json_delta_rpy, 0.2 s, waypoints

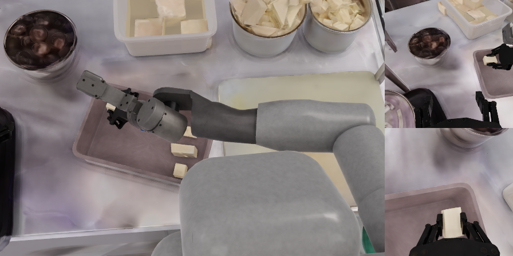R 463 229 68, 51 45 -73, 83 -48 28, 28. L 360 439 233, 76 -31 -57, -37 -93 1, 72. Camera -32 81 1051, 40 -2 -92, -6 -100 0

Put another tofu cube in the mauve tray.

{"right": {"position": {"x": 0.1, "y": 1.1, "z": -18.9}, "rotation": {"roll": 0.0, "pitch": 0.2, "yaw": -0.1}, "grip": 0.37}}
